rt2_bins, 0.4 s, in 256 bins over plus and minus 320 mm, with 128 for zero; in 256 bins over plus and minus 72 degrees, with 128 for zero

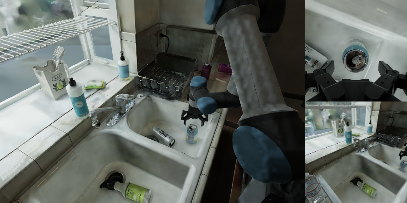R 368 -338 -49, -5 -2 -100, -94 -34 6, 85. Camera 240 399 672, 37 -69 -62, -88 -48 0

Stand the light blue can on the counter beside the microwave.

0 128 128 114 129 129 128 0
